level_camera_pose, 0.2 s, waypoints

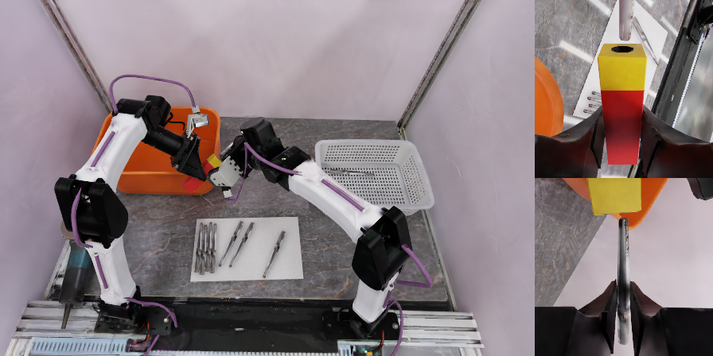R -72 647 536, -59 57 57, -53 -81 26, 12. L -172 697 469, 80 60 -9, 35 -58 -73, 32. Camera 913, 1 84 55, 100 -1 0
R482662384441557557447419526012 L457674367580560491535442427032

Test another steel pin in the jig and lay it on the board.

R482663384441558556446420526000 L457674367579560491535442427000
